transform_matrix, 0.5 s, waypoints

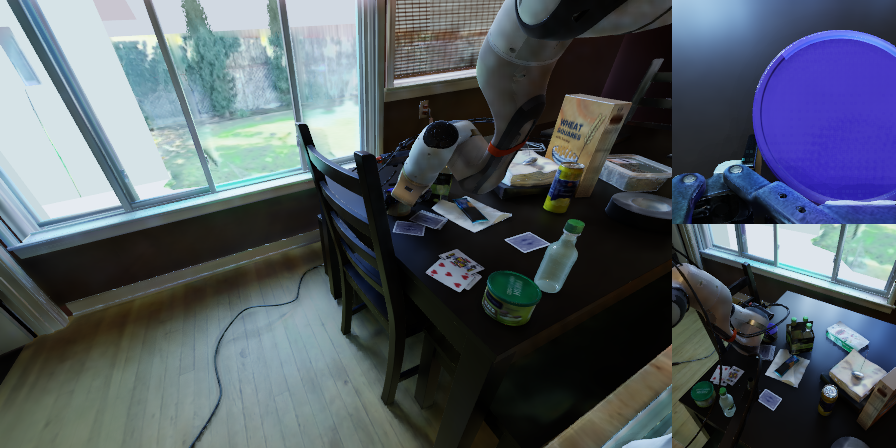R 717 -137 21, 57 -15 -81, -26 -97 0, 88. Camera 84 342 462, 78 -31 -54, -41 -91 -8
matrix: 0.784 -0.255 0.566 0.717 -0.205 -0.967 -0.152 -0.137 0.585 0.003 -0.811 0.021; gripper: 0.088

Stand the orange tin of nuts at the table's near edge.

matrix: 0.783 -0.249 0.571 0.726 -0.201 -0.969 -0.147 -0.138 0.589 0.000 -0.808 0.020
